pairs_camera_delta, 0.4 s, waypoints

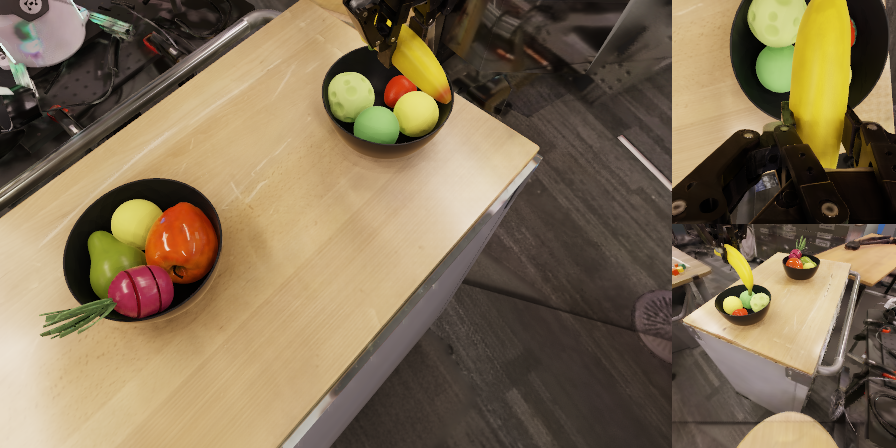R 70 -187 528, 0 42 91, 85 -48 23, 34. Camera 553, 0 -46 -89

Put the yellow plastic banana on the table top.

position x=-91 y=+104 z=-11 rotation rx=+21.1 ry=-2.2 rz=-14.3 grip=-34
